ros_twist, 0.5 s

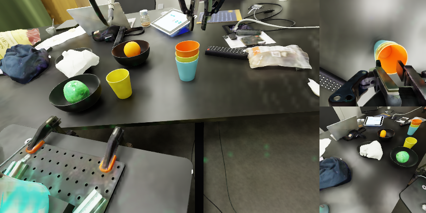R 544 -227 186, -6 13 -99, -41 90 14, 29. Camera 47 -296 361, 64 31 -71, 31 -94 -14

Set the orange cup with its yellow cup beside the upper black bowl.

twist: {linear: {x: 0.001, y: -0.001, z: 0.000}, angular: {x: 0.00, y: 0.00, z: -0.01}}
gripper: {position: 0.030}
